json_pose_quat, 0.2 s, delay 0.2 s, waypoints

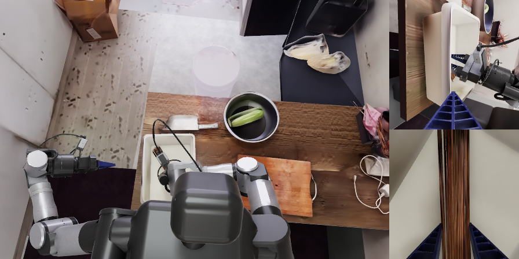R 272 118 18, 30 23 -93, 60 -80 0, 38. L 260 346 185, 22 -84 -50, 9 -50 86, 0. Camera 24 0 1335, 33 1 -94, 5 -100 0
{"right": {"position": [0.272, 0.118, 0.018], "rotation": [0.062, -0.931, -0.310, -0.180], "gripper": 0.038}, "left": {"position": [0.260, 0.346, 0.185], "rotation": [0.494, 0.861, 0.093, 0.074], "gripper": 0.000}}

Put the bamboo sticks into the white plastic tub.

{"right": {"position": [0.271, 0.118, 0.018], "rotation": [0.069, -0.931, -0.310, -0.181], "gripper": 0.060}, "left": {"position": [0.260, 0.345, 0.185], "rotation": [0.495, 0.861, 0.097, 0.070]}}
